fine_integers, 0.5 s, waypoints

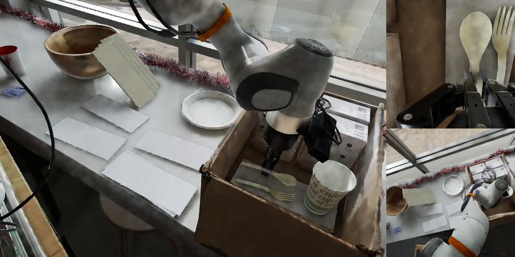R 578 -371 67, -2 2 -100, -95 -32 1, 11. Camera 134 -542 603, 52 53 -68, 73 -69 2
57825,-37134,6701,-25472,18350,395,1055

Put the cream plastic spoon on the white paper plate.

58105,-35086,24400,-24927,19149,120,0
